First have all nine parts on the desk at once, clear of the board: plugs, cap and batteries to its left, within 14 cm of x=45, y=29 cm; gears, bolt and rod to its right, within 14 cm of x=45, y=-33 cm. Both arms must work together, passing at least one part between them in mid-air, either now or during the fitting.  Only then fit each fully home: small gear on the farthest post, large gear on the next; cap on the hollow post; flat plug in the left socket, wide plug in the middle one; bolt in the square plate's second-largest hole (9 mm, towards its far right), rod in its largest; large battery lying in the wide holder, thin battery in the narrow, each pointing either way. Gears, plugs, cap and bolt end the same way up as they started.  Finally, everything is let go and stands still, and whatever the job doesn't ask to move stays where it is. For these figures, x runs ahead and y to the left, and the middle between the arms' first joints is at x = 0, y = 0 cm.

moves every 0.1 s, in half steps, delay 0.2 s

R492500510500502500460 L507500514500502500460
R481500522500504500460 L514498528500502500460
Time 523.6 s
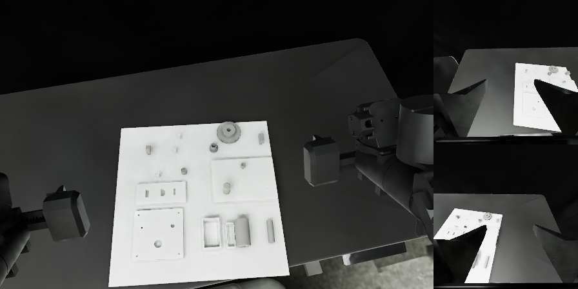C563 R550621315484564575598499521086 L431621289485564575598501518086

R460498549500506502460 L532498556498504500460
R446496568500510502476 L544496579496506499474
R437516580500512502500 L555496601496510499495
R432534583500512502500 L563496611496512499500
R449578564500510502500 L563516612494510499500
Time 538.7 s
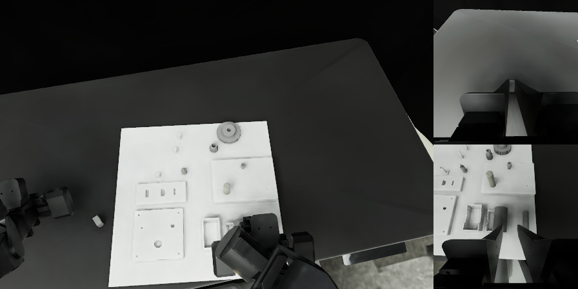C563 R524679283495585552600501508026 L396688310481570569596501526007

R519508496
R507504497
hold
hold
hold
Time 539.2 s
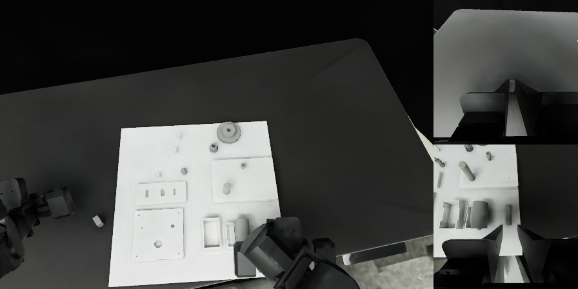C563 R530681282497586550600501504026 L396688310481570569596501526007

hold
R500510510
R498520520
R496528526
R497530524500500498500
R498524516
R498516508
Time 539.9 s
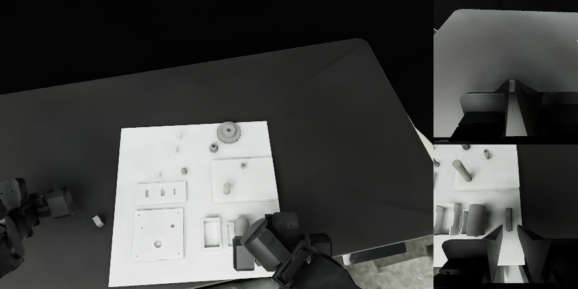C563 R530686286498586550600500504026 L396688310481570569596501526007

R501506504500500500481
R500502500500500500481
R500502500500500500493
hold
hold
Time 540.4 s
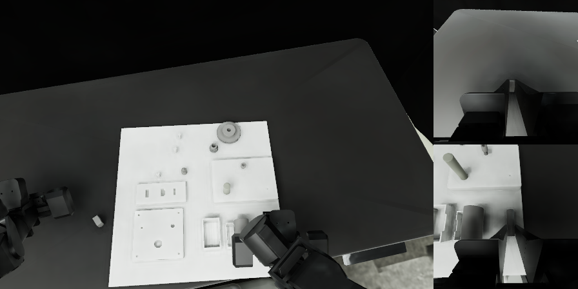C563 R530688287498586550600500504011 L396688310481570569596501526007

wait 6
R500484500 L500500500500498500517
R500470498 L500498500500498500517
R500434500500500500504 L500498498500500500516
R500408500
R482410500499476496500 L500484500
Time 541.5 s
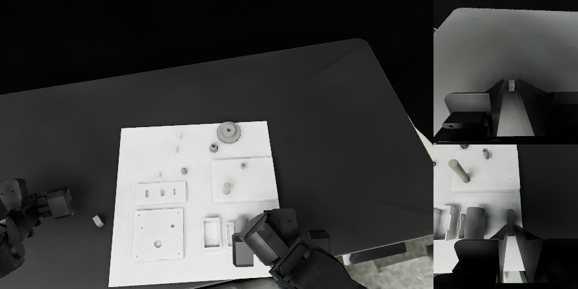C563 R530682287498587550600500504011 L396688310481570568596501527026

R465426502496452491500 L500470500
R452452502497434487500 L502434500
R448468503499430487500 L502408498
R446480502503426488500 L536410504504516509508
R446478502504424491500 L572430506504532517508
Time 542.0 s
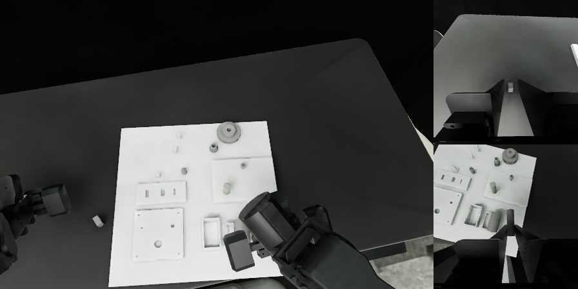C563 R522666288486589544591494542011 L396677310481570568596501527024

R446478502508424492500 L595454507505542524505
R446478502512426494500 L600468504506544526500
R449478501515426495500 L601476498508546526500
R449478501519426496500 L602472494510546527500
R451478501521426499500 L601476488513544525500
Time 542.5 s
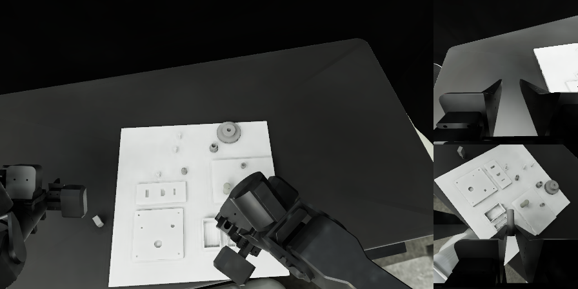C563 R509662288465588532546486588011 L417665311493564577598518494032

R451478501523426499500 L600476485513544525500
R457480501522436501500 L597478479515544526500
R463482500522446503500 L598478475514544528500
R476488499516464503500 L595480470516544528500
R484492498510476502500 L594482466517544526500
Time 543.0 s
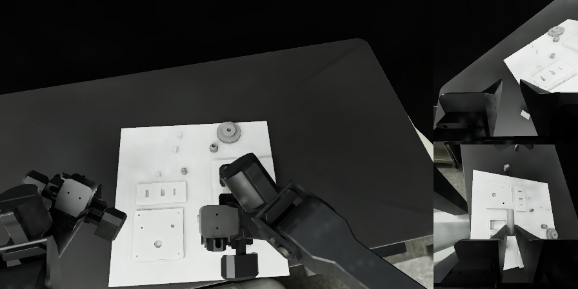C563 R498658288450584522495472596011 L439660308509556582585539464032

R492494500506488501500 L591486461519542525500
L590484457521542527500
L587488452523544528500
L583488449525544526500
L581490442527542525500
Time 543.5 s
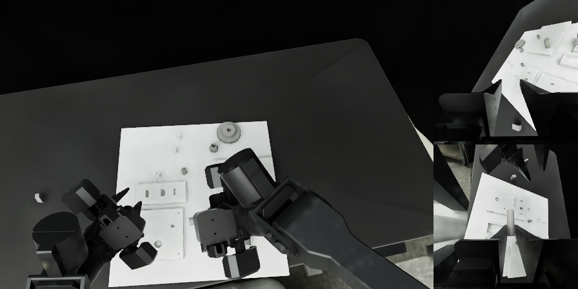C563 R495657288445582519480466592011 L464655297532546583551565444032

L577490439527540525500
L568494443526538522500
L559496448522534519500
L541496462517524514500
L528498474512516509500
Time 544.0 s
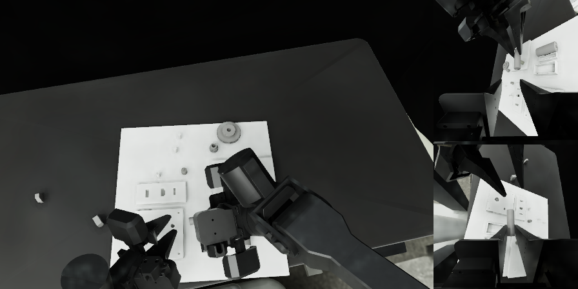C563 R495656288445582519480466592011 L481653285550537578521583447032

L511498488505506503500
L503498497
hold
hold
hold
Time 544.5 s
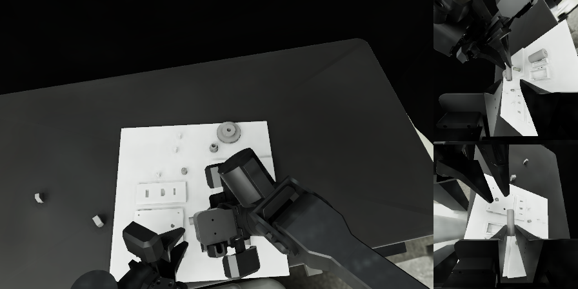C563 R495656288445582519480466592011 L486653280556535575511587452032

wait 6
L506504508
L513508517
L519514525500502498500
L522516530
L517510526501500496500
L512506519
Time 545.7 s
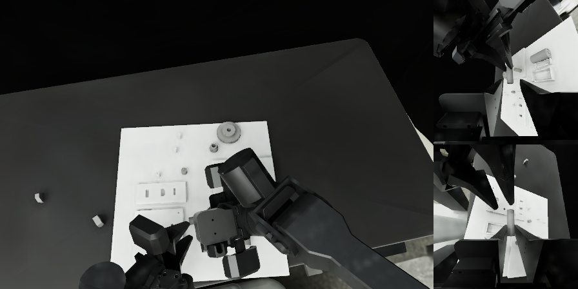C563 R495656288445582519480466592011 L489655285557534575511587452032

L505504507500500500474
L502504500500500500474
L500502500500500500489
hold
hold
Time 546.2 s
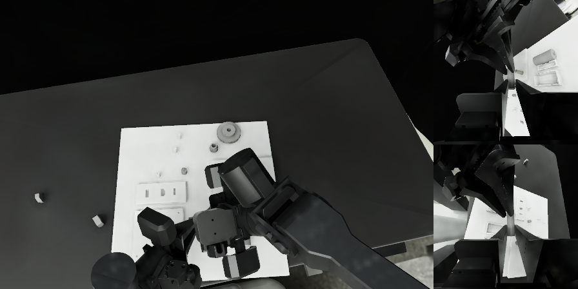C563 R495656288445582519480466592011 L490656287557533575512587453011

hold
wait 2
R500500500500500500518
R500498502500502500518
R500500500498500500512
R500500500
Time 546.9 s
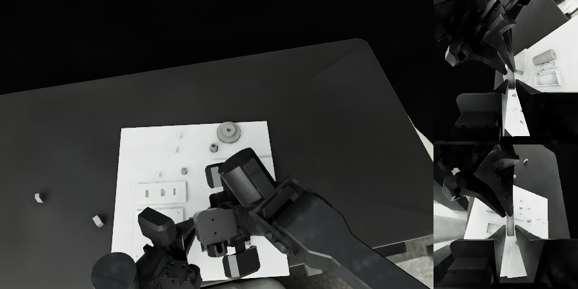C563 R495656288445582519481466592031 L491656287557533575512587452011

R509488498 L494498490
R513478495 L487492483
R526474502498512502500 L469492475497494497490
R532472511495524505500 L453490471493490494490
R524494532490544510500 L435504496481476485490
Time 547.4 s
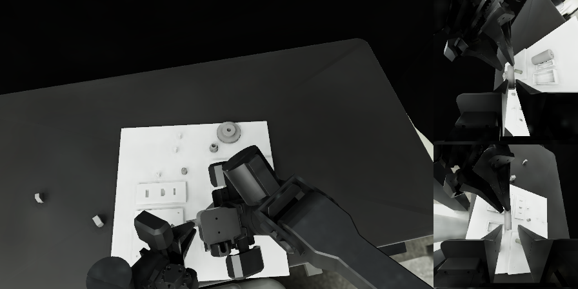C563 R498653288445581519482466592028 L488655284556533575513587452011

R514520546487558513500 L427518523470464477490
R509534551483562519500 L420524535469456473490
R513536552483564521500 L421524534469454473490
R516534549485562523500 L418526529472454471490
R517534545487562524500 L417528524472454471490
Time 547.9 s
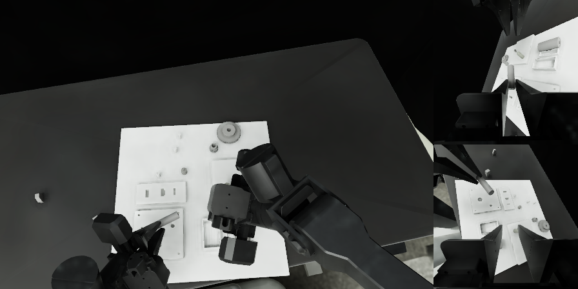C563 R502656298449578536530477593028 L470659288539542582544570443011

R521534544488562528500 L416526520476454470490
R523534542487560530500 L416526516476452470490
R519546533490548526500 L415528512478450469490
R515554524494536519500 L414528507478452469490
R506548512496518509500 L414528501480450469490
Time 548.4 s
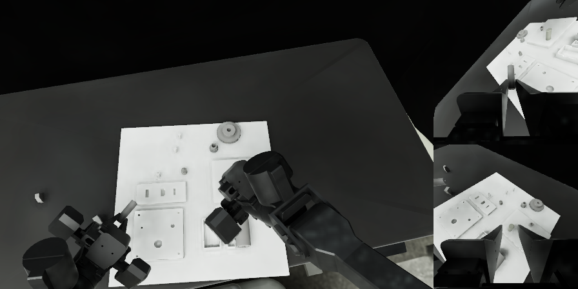C563 R507666309456572554576497565028 L449666292516554583580542457011

R503538505497506503500 L415526497484450470490
R500522500 L415528493484448470490
R500510498 L414528491486448470490
L419532486488450471490
L422538483488450471490
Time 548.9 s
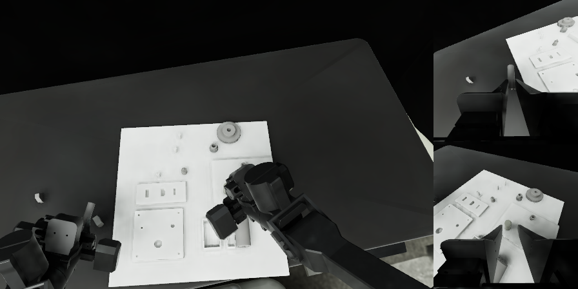C563 R508673310458571557581501559028 L428673291496565576599514493011

L449554489494468482490
L477566495498486491490
L494556499
L498538502
L500522502
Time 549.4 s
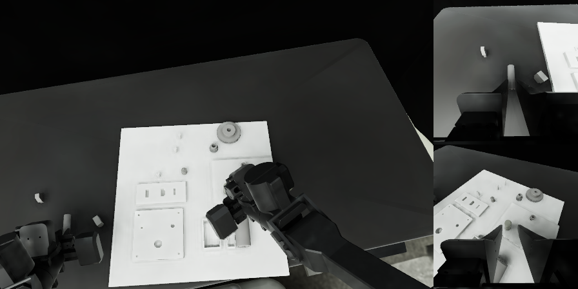C563 R508673310458571557581501559028 L417686288487570571599501517011

L500514500
L500506500
L500504498
L500504498
L500504498
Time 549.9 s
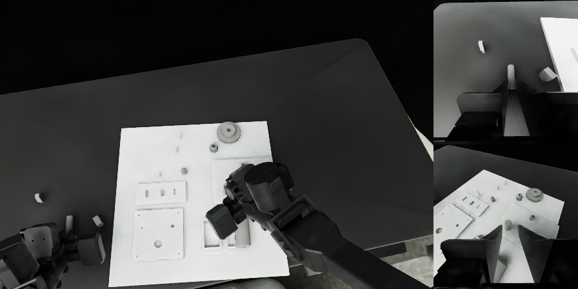C563 R508673310458571557580501559028 L417688289487569571599501517011

L500504498
hold
L502504498
hold
R497506505
R492514508
R484524515
R482532518
R486528515
R493522511
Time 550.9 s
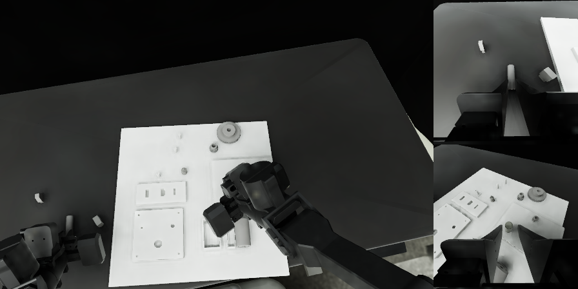C563 R505678312457571556580501560028 L417688289487569571599501517011

R496514507
R495510503
R498504502500500500480
R500502502500500500480
R500500500502500500492
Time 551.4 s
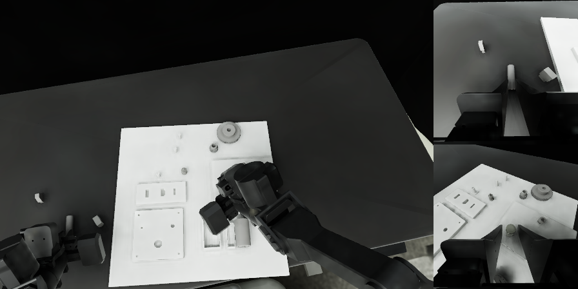C563 R504682314457571556580501560016 L417688289487569571599501517011

hold
hold
hold
hold
R500492500 L500500498500500500518
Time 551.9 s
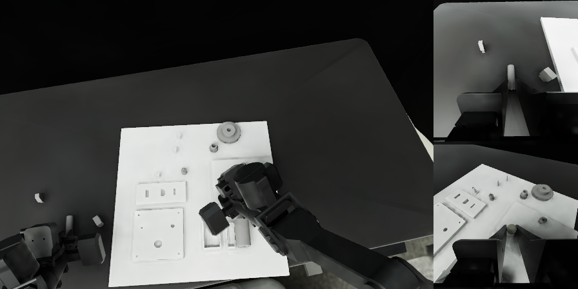C563 R504682314457570557580501560013 L417688289487569571599501517011

R500484502 L500500498500500500518
R500474500 L500500500500500500516
R500466500 L500494502
R515460507500504500490 L500482502
R527458516500508500490 L500470502
R552472532500514500504 L529452500498500500500
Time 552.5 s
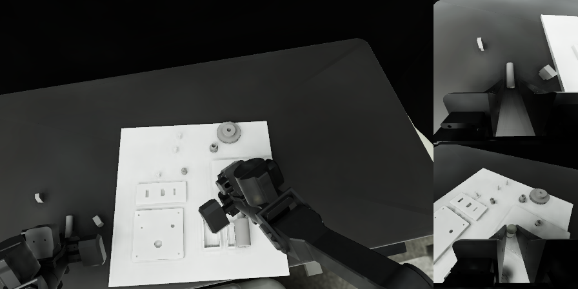C563 R505676314458571557581500559013 L417688288488570571599501516027

R576488546500520500500 L556442496494502499500
R595494560500526500500 L594452494490502498518
R602498566500528500500 L616468495488504497518
R608498569500528500500 L628484494488504497509
R608498567500528500500 L628492494488504497500
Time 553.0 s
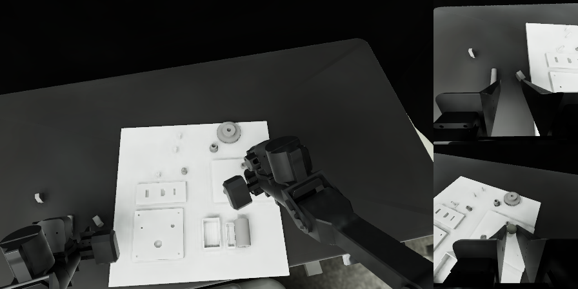C563 R524672327470571564590500543013 L434678288490574566599501515048

R608498567502528500490 L628498494486504499500
R606498567502530500490 L630500494486502497500
R606500567500530500504 L630498494486502497500
R608500567500530500500 L630498494486504497500
R606510565500528500500 L628498494486504497500
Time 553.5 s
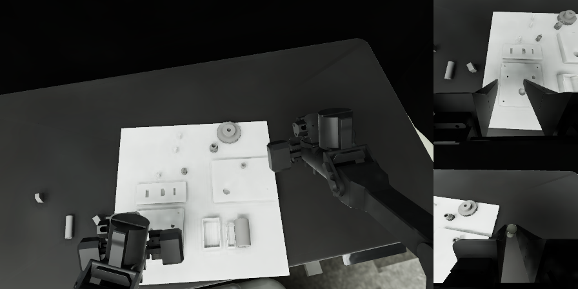C563 R551672343487570570598500519013 L466677286493581558599501511046

R604520564502528500500 L628500494488504497500
R581532551502522500500 L631500492488504497500
R561538540500516502500 L631500492486504497500
R528536523500508502500 L616498495488504497500
R512530511 L599502496490504498500
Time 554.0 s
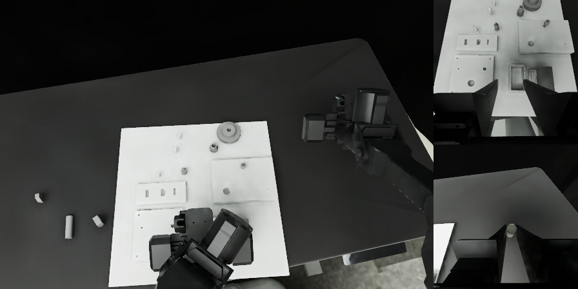C563 R573678357502571571600500498013 L499677284496587548600501507046

R502520502 L568502497492502498500
R500516500 L548502498
R498506500500500500490 L520500500
R498502500500500500504 L506500501
hold
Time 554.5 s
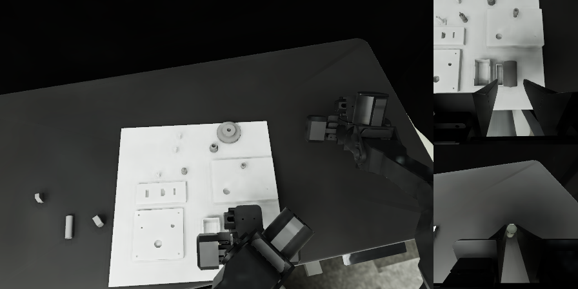C563 R575683358502570571600501496013 L515678283497590543600500506046

hold
hold
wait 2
L499504506
L497512514498502500500
L495522521
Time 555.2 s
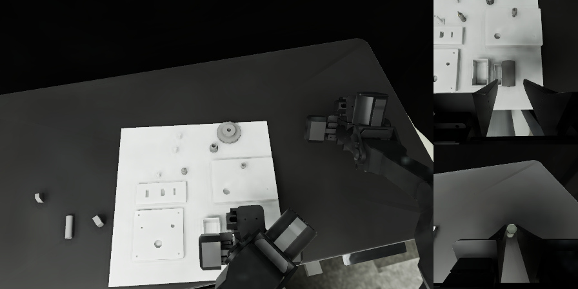C563 R575683358503570571600500496013 L515678284497590544600500506046

L496532526
L497530522
L499524512
L499516506
L499510504
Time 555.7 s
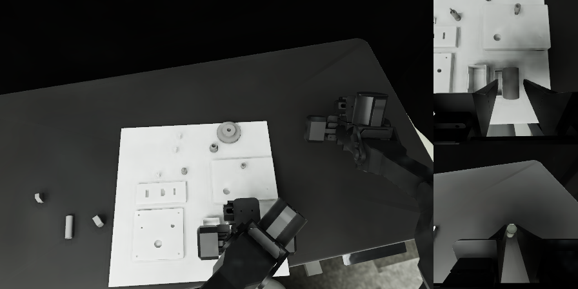C563 R575683358503570571600500496013 L514684289498590543600500505046

L500506500500500500476
L500504500500500502476
L500504500500498500489
L500502500500500500494
L500502498500500500493
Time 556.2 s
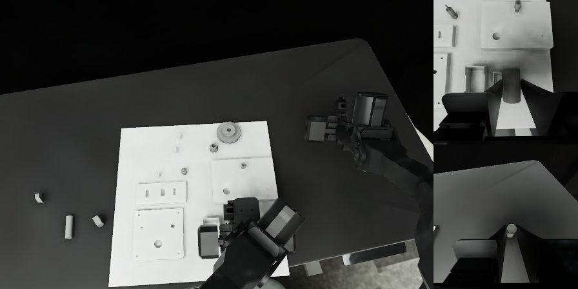C563 R575683358503570571600500496013 L514686289497590543600500505029

L498502498500500500493
R500498500500500500518 L498490500500500500504
R502498500500500500518 L498476500
R498498502500500500512 L469462499500498500490
R500494502 L443454499500496500490
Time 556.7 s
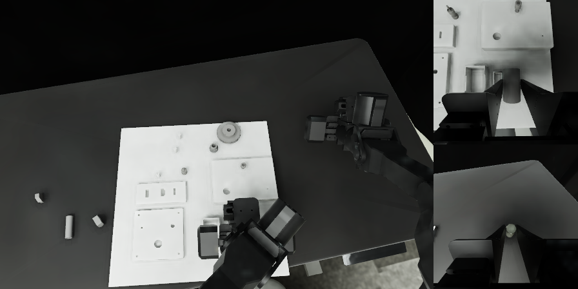C563 R575684358503571571600500496033 L514684289497590543600501505029

R500484500 L400464500500492502504
R500472500 L375478499500492502500
R484452490500496500500 L361490500500492500500
R469436481502492500500 L360496502500492500500
R431460460500482500500 L361500500500490500500
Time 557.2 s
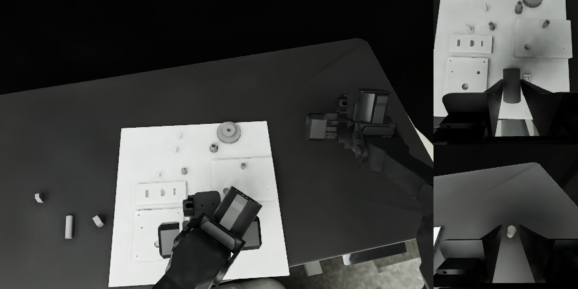C563 R575680358502571571600500496030 L492677289494591542599501511029

R406492444500476500500 L361500500502490500500
R392512435498472498500 L361498500502492500500
R393512437500472498500 L361500500500492502500
R395510440500472500500 L358500501500492502500
R393510437500470500500 L360498502502492500500
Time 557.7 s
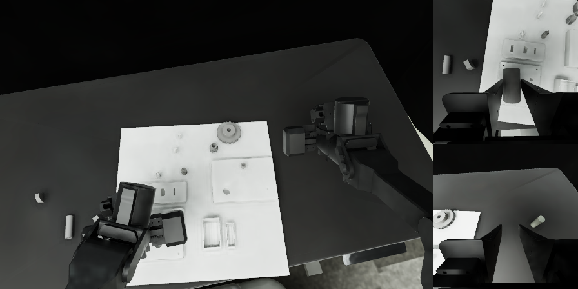C563 R552674345488571570599500517030 L454676289491591541598501520029

R393508437500472500500 L361498500502492500500
R395510438500472500500 L361500500500490500500
R404510444500476500500 L361508500500490502500
R417510451500478500500 L360514502500492502500
R442504467500486500500 L387532501500494500500
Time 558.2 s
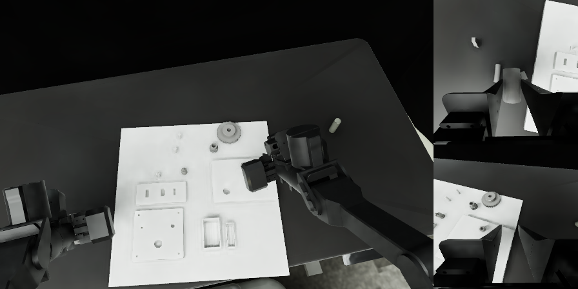C563 R528676331472571565592501539030 L422677289488591540596501528029

R462504477500490500500 L411542503502496500500
R484500490 L452542502
R497500497 L477532503
L497522503
L500514502
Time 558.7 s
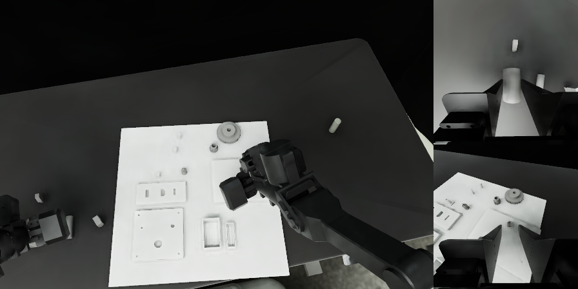C563 R517677324466571562588501548030 L400686289486591540595501532029

L500506500
L500504500
L502504498
L502504498
L502504498
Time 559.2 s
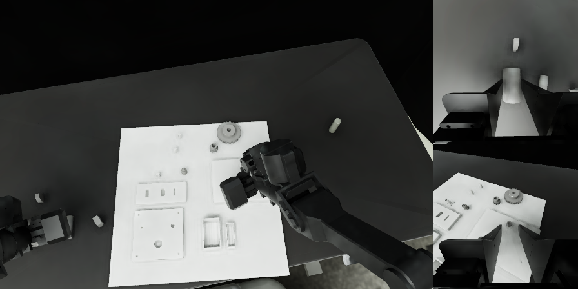C563 R517677325466571562588501547030 L400687290485590541595501532029

hold
L500504498
L502506498
L502504498
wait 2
L500504498
L502504498
R497506505
R493512511
R490522518
R487528522 L500504498
R490528518
R493522513
R496514507
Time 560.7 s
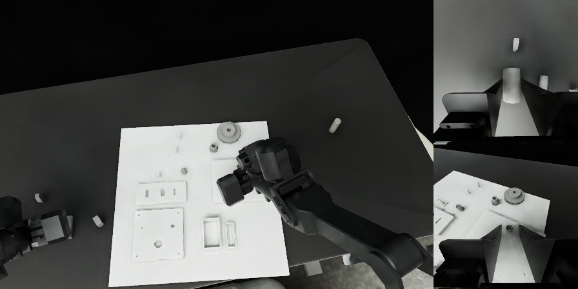C563 R515682328466571562588501547030 L400687290485590541595501532029

R499508504
R500504502500500500476
R500504500500500500476 L502504498
R500500502500500500489 L502504498
hold
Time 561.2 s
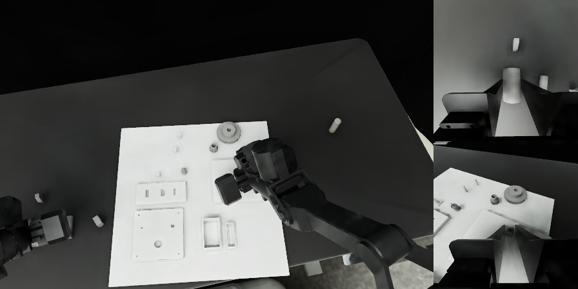C563 R514685329466570562588501548009 L400687290485590541595501532029

L502504498
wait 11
L500504498
L500504498
L502504498
hold
L502504498
hold
R500494500 L500502498498498500518
R498486500 L500500500500498500518
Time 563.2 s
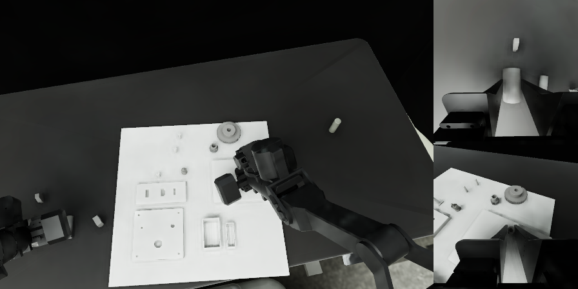C563 R514685329466571562588501548009 L400687290485590541595501532029

R502472500 L498500500500500500512
R500462498 L500496502
R517458508500504500500 L500480502
R531460517500508500500 L500468500
R562474534500516500500 L523452509502504500500
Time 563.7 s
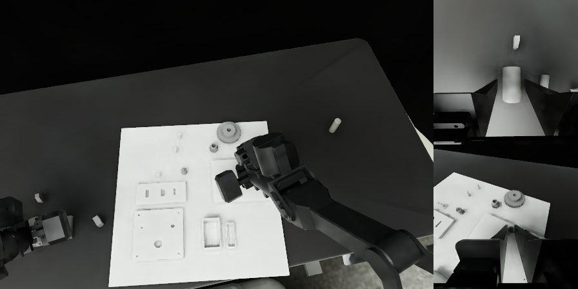C563 R516678330467571562589501547009 L400687289486591540595501532048

R585490550500522500500 L549440519504510501500
R605496560500528500500 L586458536508518500481
R611498564500528500500 L609482545512522501481
R615506565502530500500 L624498550512526501494
R613518564500528500500 L624498550512526501507
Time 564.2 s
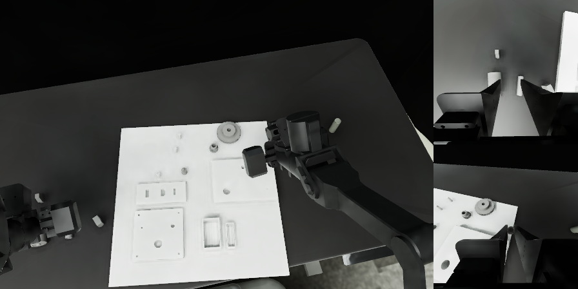C563 R538675343480571568596500527009 L415677296490588546598499522021

R589534553500524500500 L622496550512524501500
R568542542500518500500 L622496550512524501500
R536540522500510500500 L622498550513524499500
R516532512 L622496550513526499500
R501520504 L624498550512526501500
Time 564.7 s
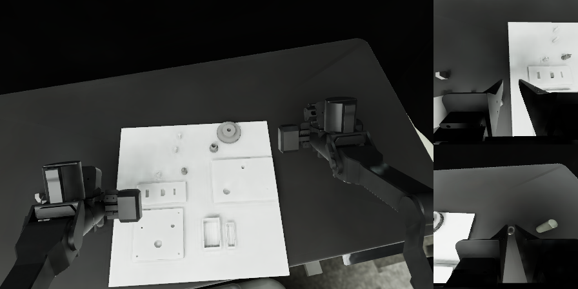C563 R559683354494571570600500509009 L446677308501583556600499500029

R498516500 L622500550512524501500
R498508500 L609506545510522500500
R498504500 L598512540510520500500
L570510528508514500500
L545508520506508499500
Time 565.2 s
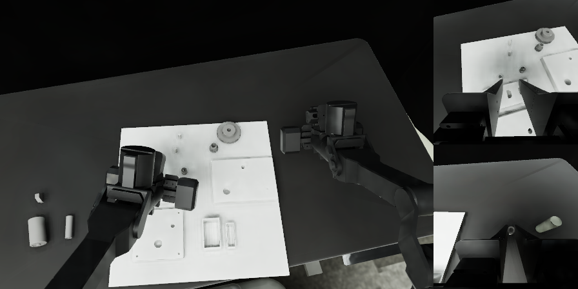C563 R559686355494570571600500508009 L474679319513578562598500480029

L518504510
L505502503
hold
hold
hold
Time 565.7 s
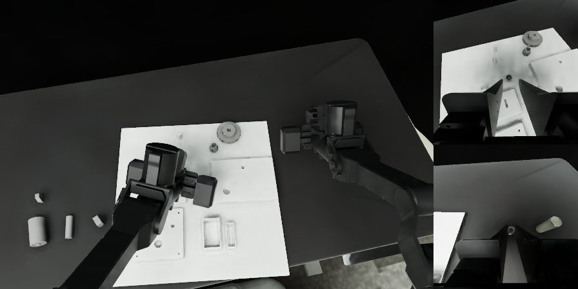C563 R559686355494570571600500508009 L479680322515576563597500476029

hold
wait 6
R500500498500500500519 L503506507
R500500498500500500519 L503514513
R500500498500500500513 L506520520
R498494502 L507526524
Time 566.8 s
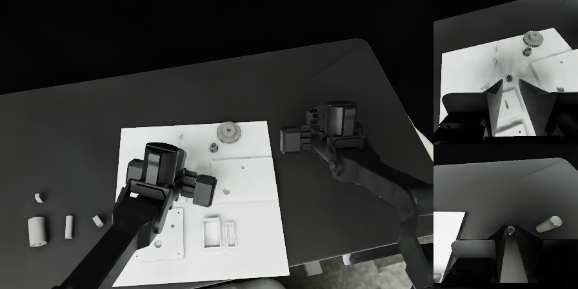C563 R559687354494571570600500508031 L480681323515576563597500476029

R500482502 L504526519
R500468500 L501522513
R468454497500494500500 L502512509
R434448491500486500500 L501510504
R394462489500478500521 L500504502500500500477
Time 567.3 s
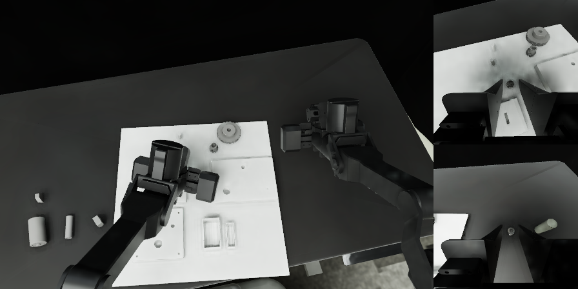C563 R557681354493571570600500510028 L481687327515576563597500476029

R376482487500474500521 L500502500500500500477
R366496484500472500510 L500502500500500500491
R364500484500470500500
R376502487500474500500
R386506489500476500500
